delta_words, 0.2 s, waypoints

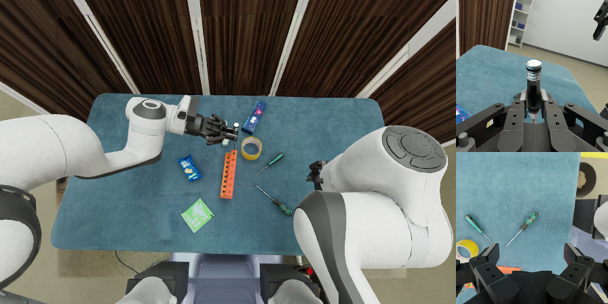R 225 555 76, 1 100 -4, 1 -4 -100, 85. L 9 640 301, 95 27 -14, -6 -30 -95, 16. Camera 848, 0 94 34, 100 0 0

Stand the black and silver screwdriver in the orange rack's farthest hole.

L right 1 down 2 away 3 tipaway 1 close 16
